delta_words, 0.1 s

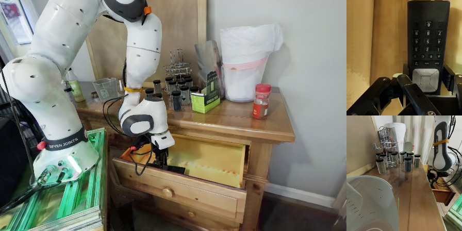R -104 565 579, -1 100 -3, 26 3 96, 49. Camera 352, -5 45 89, 99 10 0

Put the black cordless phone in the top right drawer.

R right 7 down 11 away 2 cw 1 open 15
